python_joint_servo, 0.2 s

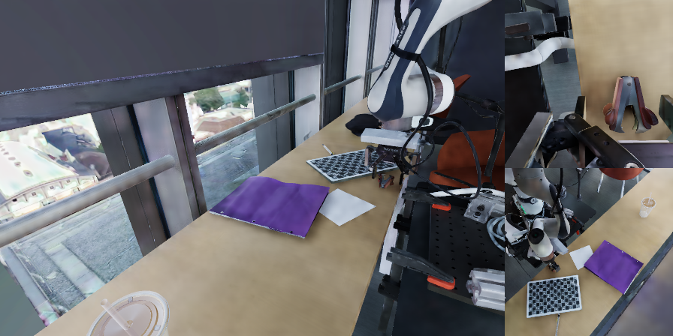R joints 0 26 -20 -140 31 162 48, 425 -194 22, 0 1 -100, 100 -8 -1, 70. Camera 325 586 414, 58 -70 -42, -80 -60 -9
arm.servo_j([0.004, 0.454, -0.349, -2.439, 0.532, 2.830, 0.832])
arm.gripper.move(0.070)

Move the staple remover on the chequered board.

arm.servo_j([-0.001, 0.492, -0.344, -2.407, 0.534, 2.838, 0.834])
